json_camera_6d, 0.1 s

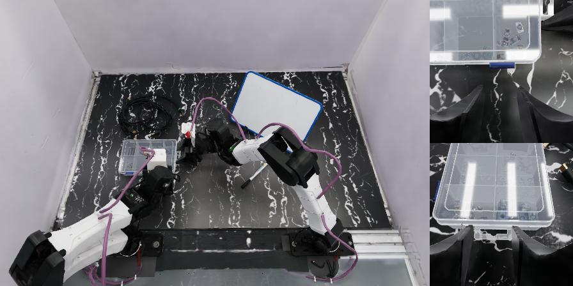R -131 43 1037, -97 14 22, -1 -86 52, 42. L -184 129 987, -1 -36 93, 100 1 1, 38. Camera 957, -1 -51 -86
{"right": {"position": [-0.131, 0.043, 1.037], "rotation": [-0.258, -0.497, -0.829, -0.010, -0.856, 0.516], "gripper": 0.042}, "left": {"position": [-0.184, 0.129, 0.987], "rotation": [0.011, -0.932, -0.362, 1.000, 0.007, 0.013], "gripper": 0.038}}

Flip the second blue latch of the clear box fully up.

{"right": {"position": [-0.131, 0.045, 1.038], "rotation": [-0.263, -0.497, -0.827, -0.011, -0.856, 0.518], "gripper": 0.030}, "left": {"position": [-0.183, 0.128, 0.987], "rotation": [0.003, -0.930, -0.367, 1.000, 0.000, 0.009], "gripper": 0.038}}
